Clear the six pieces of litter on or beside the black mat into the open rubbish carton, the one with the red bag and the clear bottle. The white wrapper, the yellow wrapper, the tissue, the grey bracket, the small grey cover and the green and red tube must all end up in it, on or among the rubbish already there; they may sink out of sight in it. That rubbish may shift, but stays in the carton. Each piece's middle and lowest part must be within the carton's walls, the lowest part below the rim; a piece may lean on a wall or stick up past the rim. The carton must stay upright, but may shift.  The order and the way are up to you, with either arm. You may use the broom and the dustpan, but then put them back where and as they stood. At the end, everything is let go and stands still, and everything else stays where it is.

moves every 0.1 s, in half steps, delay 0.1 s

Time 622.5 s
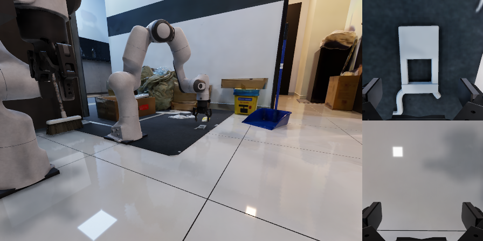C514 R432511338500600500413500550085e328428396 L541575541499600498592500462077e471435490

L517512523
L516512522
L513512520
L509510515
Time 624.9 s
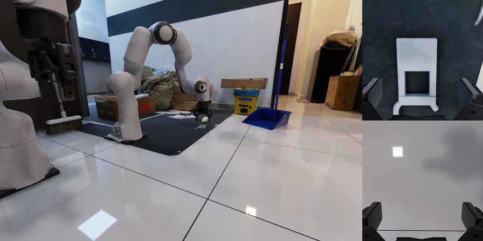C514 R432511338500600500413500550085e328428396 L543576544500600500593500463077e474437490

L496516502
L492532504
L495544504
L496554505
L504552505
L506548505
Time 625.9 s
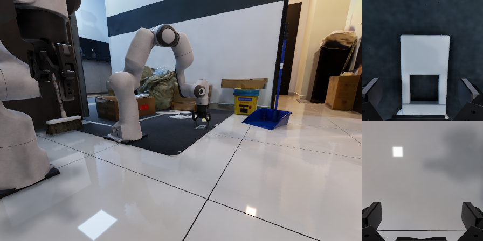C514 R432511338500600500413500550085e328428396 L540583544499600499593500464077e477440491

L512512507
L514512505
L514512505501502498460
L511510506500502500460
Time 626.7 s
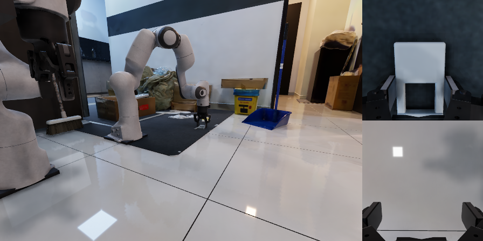C514 R432511338500600500413500550085e328428396 L542585545500600500593500463047e479442492

L498498499500500500460
L498498499500500500460
L498498499500500500460
hold
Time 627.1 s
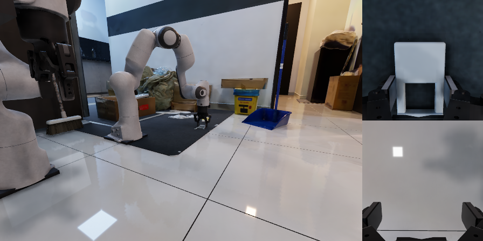C514 R432511338500600500413500550085e328428396 L542585545500600500593500463046e479441491

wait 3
L498486499
L498474499
L497450498
L497430498
L494402495
L489382491
L484402488
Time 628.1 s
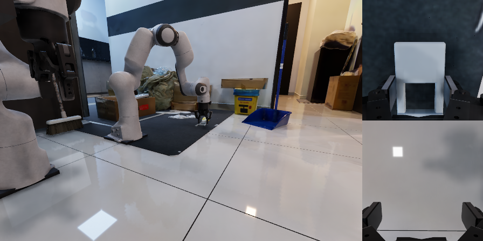C514 R432511338500600500413500550085e328428396 L544577546501600501592499461046e475438491

L481428485498496503490
L474462485496496505490
L473486486498496506490
L474496488499496507490
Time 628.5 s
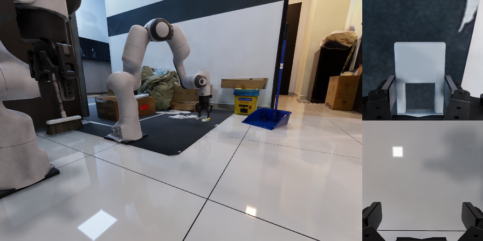C514 R432511338500600500413500550085e328428396 L545567546503600500592497461046e469433490

L477498490501496506490
L479496491501496506490
L481494493501496506490
L483492492
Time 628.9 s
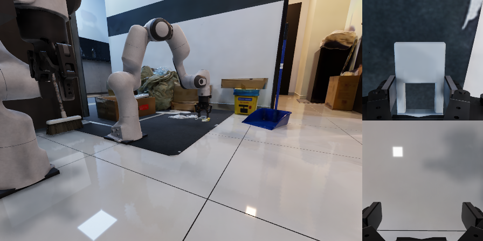C514 R432511338500600500413500550085e328428396 L544567545501600500592499462046e468433490

L489492494
L494494495
L497496498
hold
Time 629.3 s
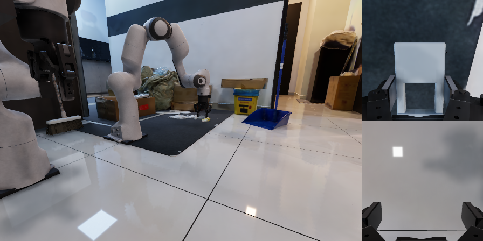C514 R432511338500600500413500550085e328428396 L542566545500600500593500463046e467432490

hold
hold
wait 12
L483490512
L464476520500498500490
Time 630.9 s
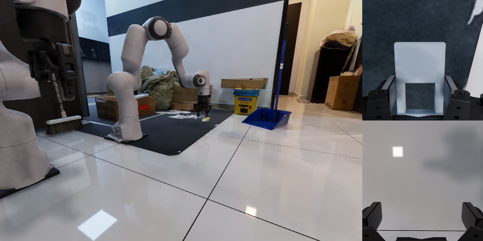C514 R432511338500600500413500550085e328428396 L542566544500600500593500463046e466432490

L436456534500494500490
L413438537498490499490
L391418540497484498490
L378406537494482495490
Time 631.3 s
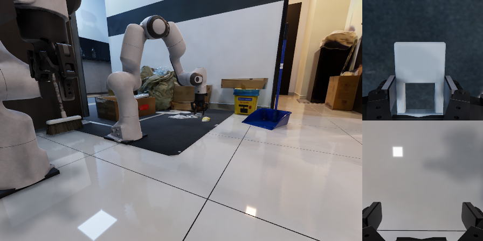C514 R432511338500600500413500550085e328428396 L534562552497600503594504465046e461429492

L370402534492480494490
L368400530492480491490
L371402527492480491490
L374402526491480488490
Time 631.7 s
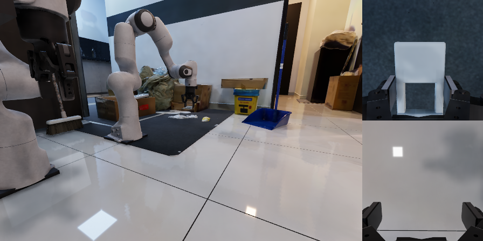C514 R432511338500600500413500550085e328428396 L515549562495600504596506474046e440423498

L389414523493484489490
L405424518493486489490
L418438515495488491490
L423446514498488493490
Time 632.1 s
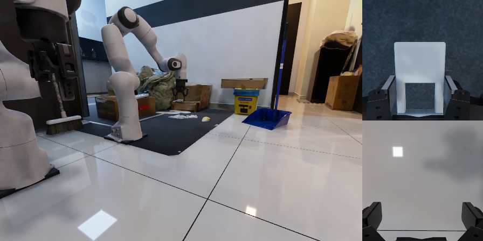C514 R432511338500600500413500550085e328428396 L498536569497600501598503483046e417421501

L423456518499488494490
L421460520499488494490
L419468523499488494490
L416472526501488496490
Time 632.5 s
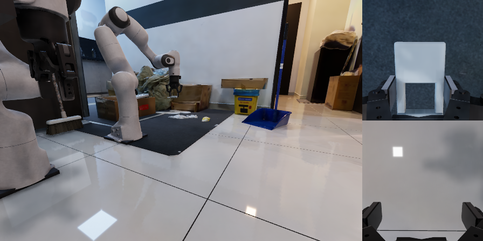C514 R432511338500600500413500550085e328428396 L486530574498600500599502489046e405423500

L414480527500488497490
L414486527500488497490
L412492528498490496490
L413498531499490494490
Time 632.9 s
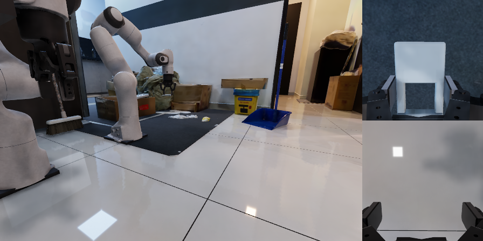C514 R432511338500600500413500550085e328428396 L474527580498600500600502497046e398424497

L412500533499492494490
L412498533499492494490
L413498534498494496490
L413496534500494497490
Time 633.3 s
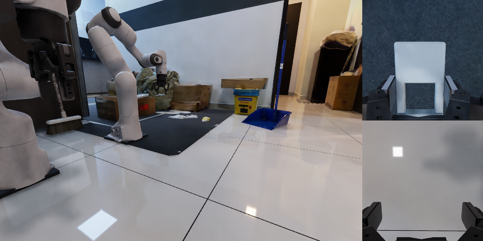C514 R432511338500600500413500550085e328428396 L460528586499600500600501505046e395425495

L412494538500494497490
L413492541500492497490
L413490544500492497490
L412490546501492498490
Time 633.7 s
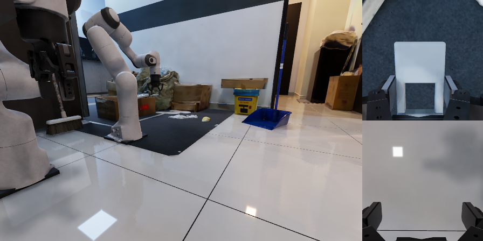C514 R432511338500600500413500550085e328428396 L447528592499600500599501512046e393426493

L411492547501492498490
L409492546500492500490
L409494549502492501490
L409494549500492503490
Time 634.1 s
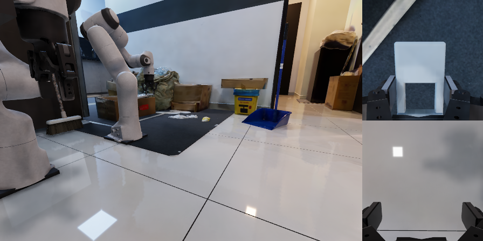C514 R432511338500600500413500550085e328428396 L434528598501600500598499519046e391426493

L411496550500492503490
L411496550499492502490
L412496551500492500490
L416494554500492500490
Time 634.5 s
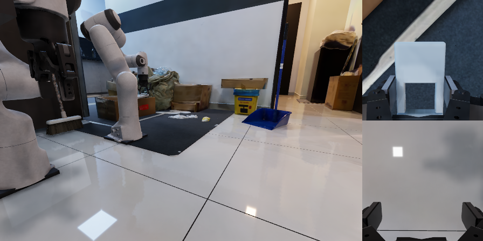C514 R432511338500600500413500550085e328428396 L420528604500600500597500525046e393426494

L420494554501492498490
L420494557501492498490
L420494557503492500490
L419494559503492500490
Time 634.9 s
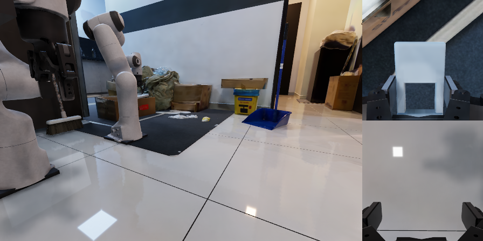C514 R432511338500600500413500550085e328428396 L406528610500600499595500531046e395425498

L419492559502492501490
L419492559502492501490
L419490556503490500490
L420490552501490498490
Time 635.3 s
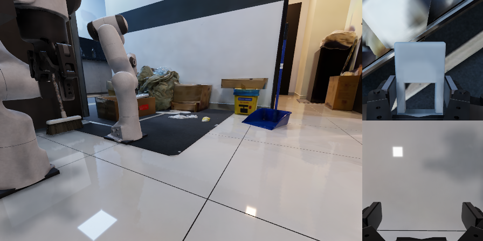C514 R432511338500600500413500550085e328428396 L393528618499600500593501538046e397426505

L418494548500492497490
L419498549499492494490
L422508548499490492490
L424514550499488492490
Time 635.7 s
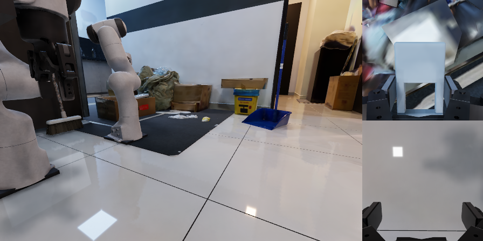C514 R432511338500600500413500550085e328428396 L379526624496600501590503542046e393429510

L428532551499490492490
L434546550499494492490
L450568542499496492490
L462586536499498492490
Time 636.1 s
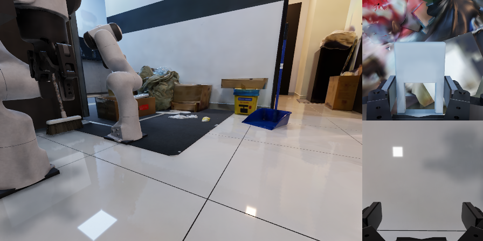C514 R432511338500600500413500550085e328428396 L367529630496600501588503547046e385435514

L480600525499498492490
L493606522501500493490
L503608520502500494490
L507604518
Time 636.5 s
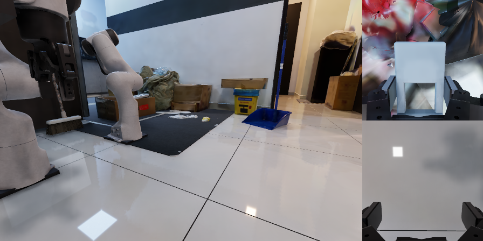C514 R432511338500600500413500550085e328428396 L362542632498600499588502547046e378442519

L508578516
L509570512
L505562509
L504558508
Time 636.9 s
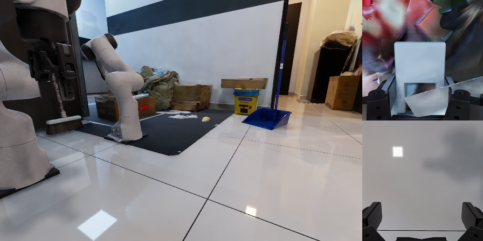C514 R432511338500600500413500550085e328428396 L362554633499600499588502547046e374448523

L505552506
L508548506
L508542506
L508538506
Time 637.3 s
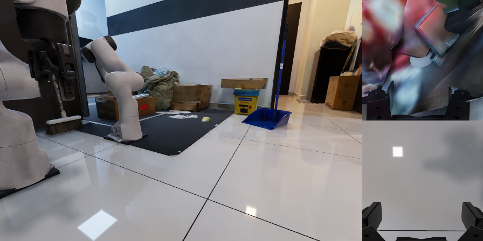C514 R432511338500600500413500550085e328428396 L362560633499600499588502547046e373450524

L508536506
L509534505
L509534505
L508532503
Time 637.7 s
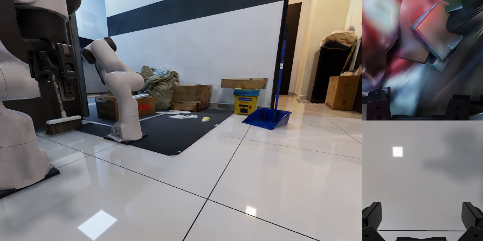C514 R432511338500600500413500550085e328428396 L362563634499600499588502547046e372452525

L508526503502500497522
L508520503502500497522
L506516505502500497522
L506514505504500498516
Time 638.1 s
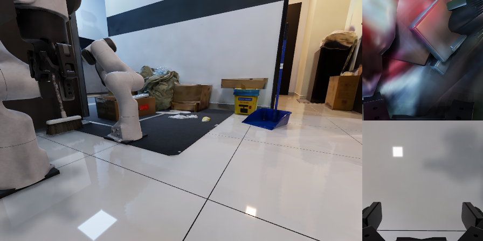C514 R432511338500600500413500550085e328428396 L362565633499600498588502547057e371453526

L506512505504500498507
L506512505
L507510501
L504506498
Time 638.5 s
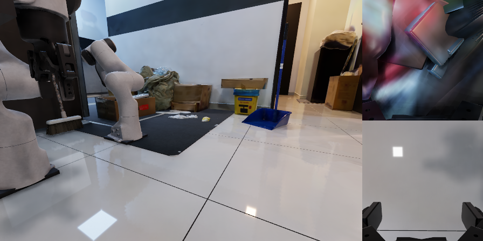C514 R432511338500600500413500550085e328428396 L363566634500600500588500547068e371453526

L502502497
hold
hold
hold
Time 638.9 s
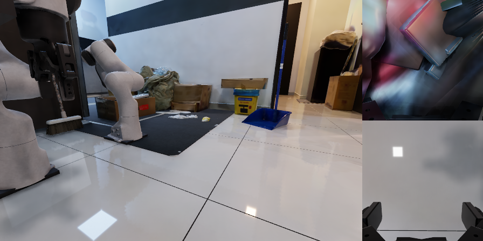C514 R432511338500600500413500550085e328428396 L363567634500600500588500547068e371454526

hold
hold
hold
hold
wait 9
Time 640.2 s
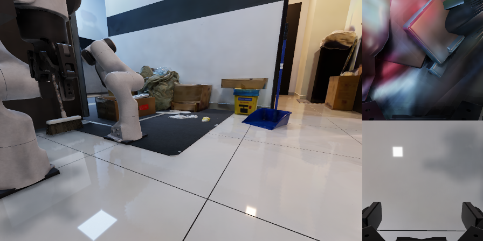C514 R432511338500600500413500550085e328428396 L363567634500600500588500547068e371453526

hold
L502480501
L500460503
L502430501
L503406500
L505378494
L507358491495500496500
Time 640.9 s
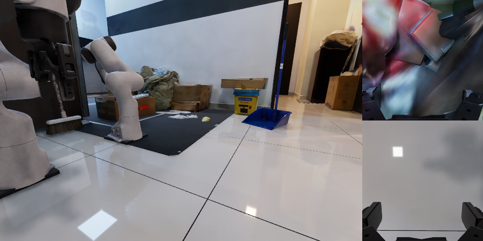C514 R432511338500600500413500550085e328428396 L363558635499600502588500548068e373450524

L530348488495504496500
L549346485495506496500
L572380482495512496500
L584412479495516496500
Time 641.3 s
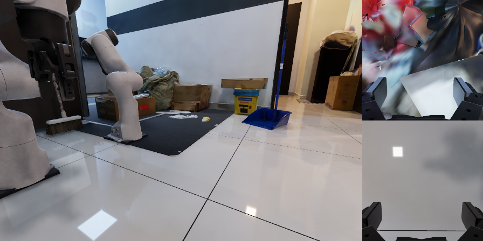C514 R432511338500600500413500550085e328428396 L367537635498600502587500549068e379441519

L592452475495518496500
L596478471494518495500
L597492469494518495500
L596494471496518495500
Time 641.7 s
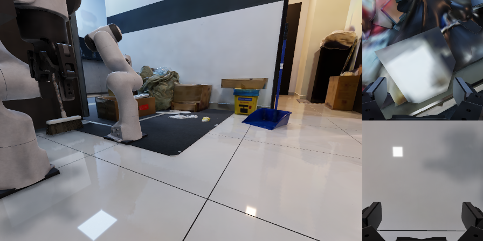C514 R432511338500600500413500550085e328428396 L380529633498600501590501543068e385436516

L595492475498518496500
L596490478501518496500
L595492482501518496500
L595492482501518496500
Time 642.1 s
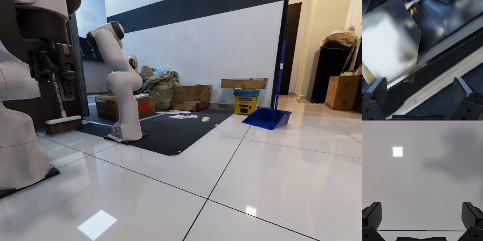C514 R432511338500600500413500550085e328428396 L395530629499600499593501536068e390433515

L595496485502516497500
L595496485502516497500
L597498486502516497500
L595500488501514498500
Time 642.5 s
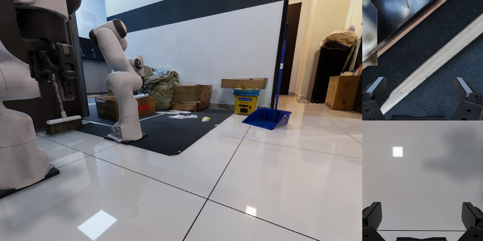C514 R432511338500600500413500550085e328428396 L410531626499600499596501528068e394430514

L597502489502514497516
L600504491502514497516
L603506494501514496513
L603506494501512496505
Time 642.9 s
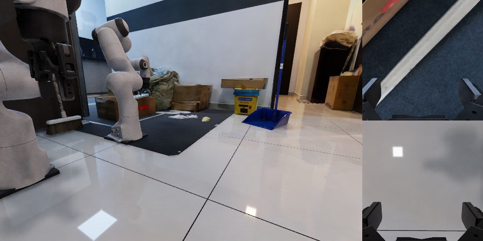C514 R432511338500600500413500550085e328428396 L423533623498600499598502520082e397429514

L604506497501512496500
L604508497502514497500
L602508498502514497500
L600510499502514497500
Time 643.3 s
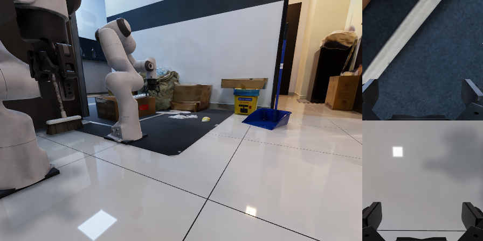C514 R432511338500600500413500550085e328428396 L438536620499600499599501513084e400429516

L598512500502514497500
L597514502502514497500
L599516503502514497500
L602516503502514497500
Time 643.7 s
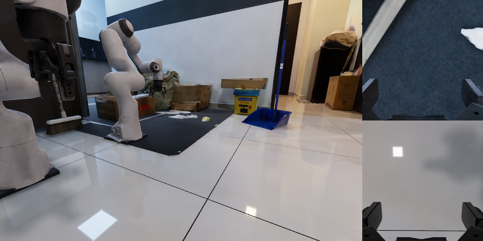C514 R432511338500600500413500550085e328428396 L452539617498600499600502507084e404429519

L603518504502514494500
L604518502501514493500
L605520505501514493500
L605520505499514494500
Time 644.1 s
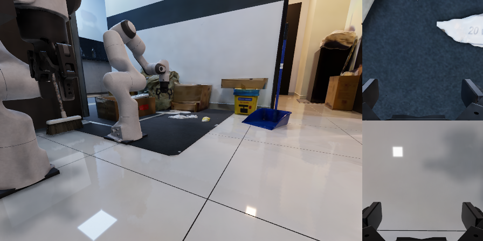C514 R432511338500600500413500550085e328428396 L465542615497600500600503500084e407431524

L608518508499514494500
L609516509499514494500
L610516512498514493500
L610516512498514493500
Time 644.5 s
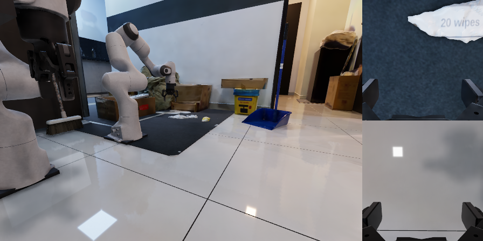C514 R432511338500600500413500550085e328428396 L479546612497600501600503492084e410433529

L608518510498514493500
L608520508496514495500
L608522508496512495500
L608522508495512496500
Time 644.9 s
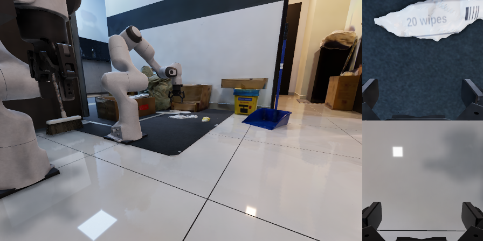C514 R432511338500600500413500550085e328428396 L494549610499600502599502485084e414437535

L608524508495512496500
L606524506496514499500
L606526504496514499500
L606528504494512501500
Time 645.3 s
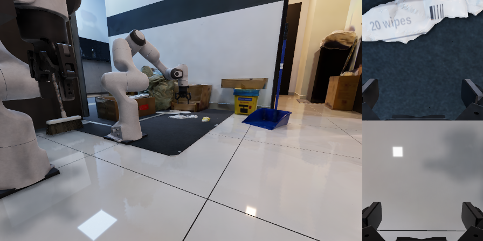C514 R432511338500600500413500550085e328428396 L508552608500600502597501478084e420442541

L606528504494512501500
L605530505494512501500
L605530505494512501500
L605532505494512501500
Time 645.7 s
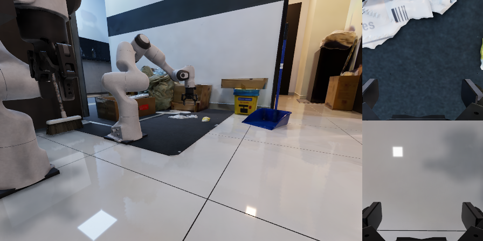C514 R432511338500600500413500550085e328428396 L523555606500600502596500471084e428447547

L605534505494512501500
L606536504494512501500
L603540504495512504500
L602546503495512504500
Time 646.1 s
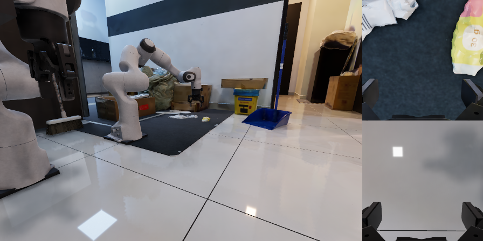C514 R432511338500600500413500550085e328428396 L537558604501600502593500464084e436454551

L598556505495510504500
L588560504495508504500
L567556509495504504500
L550556511495502504500
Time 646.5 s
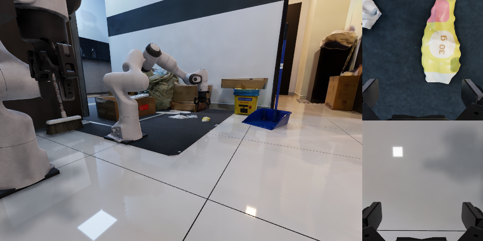C514 R432511338500600500413500550085e328428396 L550563602501600502591500459084e446461553

L537554514495500504500
L530552513495500504500
L527548511
L525542510
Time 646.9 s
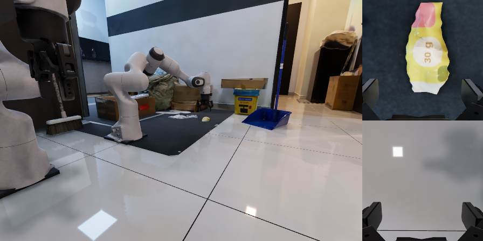C514 R432511338500600500413500550085e328428396 L555568602501600502591499458084e450467554

L521536509
L515532509
L513534510
L511536509
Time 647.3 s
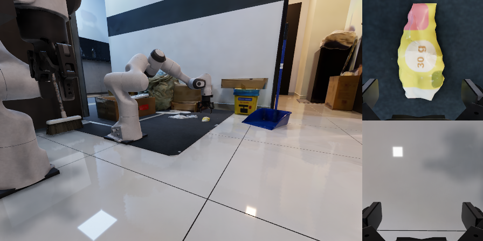C514 R432511338500600500413500550085e328428396 L557571601502600501591499458084e452470555

L511538509
L509534507
L509528507
L508524509
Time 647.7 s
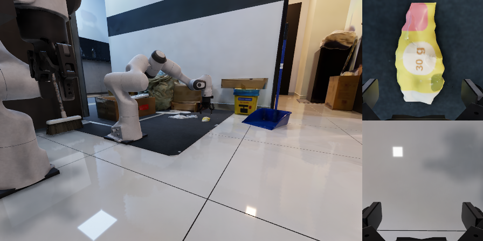C514 R432511338500600500413500550085e328428396 L558574601501600501591499458084e453471555

L508520509
L507518508
L507520508
L505518506
